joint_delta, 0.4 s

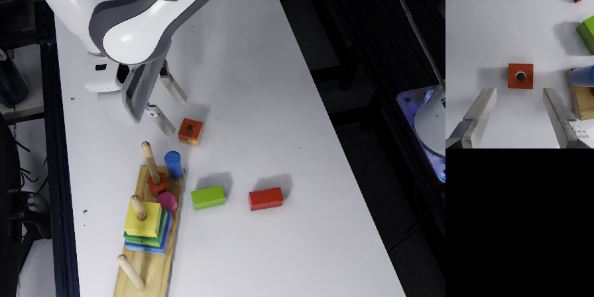R joints -24 35 10 -97 0 109 -121, 547 -130 73, -36 18 -91, 48 88 -2, 60. Camera 575 371 815, -12 -47 -87, -97 24 0

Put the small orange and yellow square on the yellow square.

R493484503445513551501501
